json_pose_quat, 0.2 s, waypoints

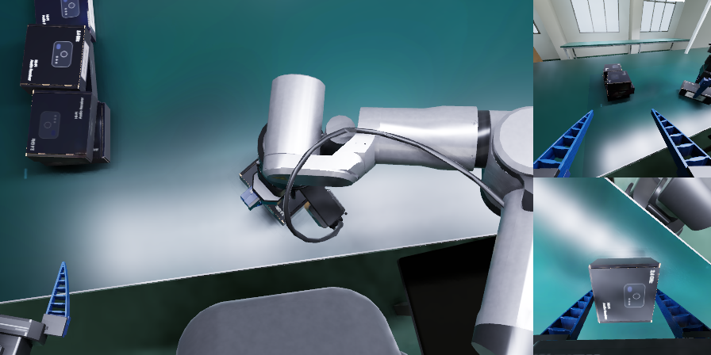R 342 -73 43, -1 1 -100, -56 83 1, 93. L 246 307 150, 93 -28 -25, -28 -96 1, 101. Camera 140 -20 1037, 21 -3 -98, -13 -99 0
{"right": {"position": [0.342, -0.073, 0.043], "rotation": [0.003, 0.295, -0.956, -0.004], "gripper": 0.093}, "left": {"position": [0.246, 0.307, 0.150], "rotation": [0.090, 0.782, -0.111, 0.607], "gripper": 0.101}}

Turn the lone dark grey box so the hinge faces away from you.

{"right": {"position": [0.345, -0.078, 0.052], "rotation": [-0.001, 0.189, -0.982, 0.001], "gripper": 0.089}}
